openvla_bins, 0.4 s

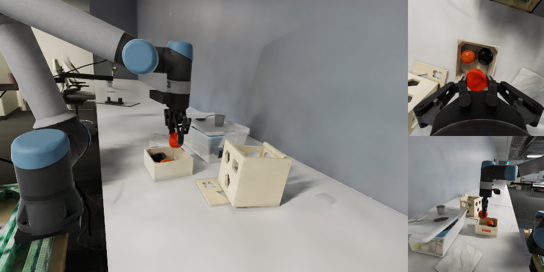R -97 5 750, -10 93 34, -61 -33 72, 44. Camera 356, 8 -95 -30

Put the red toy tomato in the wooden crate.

125 149 135 133 128 131 10
